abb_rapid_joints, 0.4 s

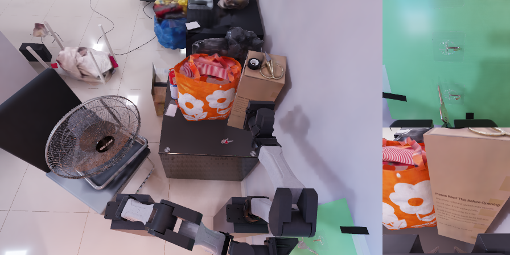R joints 0 71 41 5 0 0, 378 -250 311, 90 0 -43, 0 -100 0, 22. L joints -109 131 72 67 -18 92, -96 -339 337, 0 -99 13, 0 -13 -99, 1. Camera -119 4 1101, 49 0 -87, 2 -100 1
T_ROB_R: MoveAbsJ [0.3,71.5,40.8,4.9,0.2,0.0], vmax, fine, tool0;
T_ROB_R: g_MoveTo 21.8;
T_ROB_L: MoveAbsJ [-108.6,130.6,71.8,66.8,-18.1,92.5], vmax, fine, tool0;
T_ROB_L: g_MoveTo 0.8;

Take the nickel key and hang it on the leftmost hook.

T_ROB_R: g_MoveTo 22.1;
T_ROB_L: MoveAbsJ [-107.8,132.0,75.3,65.7,-17.5,93.2], vmax, fine, tool0;
T_ROB_L: g_MoveTo 0.0;
